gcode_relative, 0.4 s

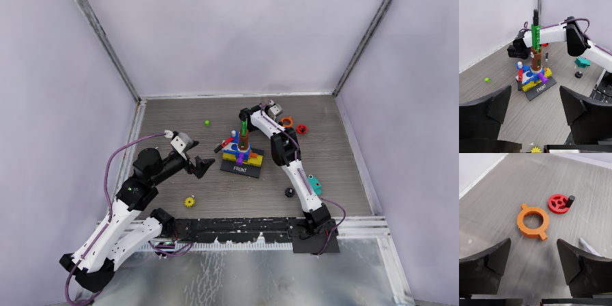R 510 -220 40, 39 -88 -27, -91 -41 3, 84. L 199 117 318, 65 -75 -13, -76 -65 0, 89. Camera -164 11 956, 49 2 -87, -1 -100 -3

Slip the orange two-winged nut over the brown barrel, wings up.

T1 G91 G1 X6.7 Y-9.7 Z-2.4 A0.1 B-0.4 C-0.1 S85.0
T2 G91 G1 X0.0 Y0.0 Z0.0 A0.0 B0.0 C0.0 S89.1
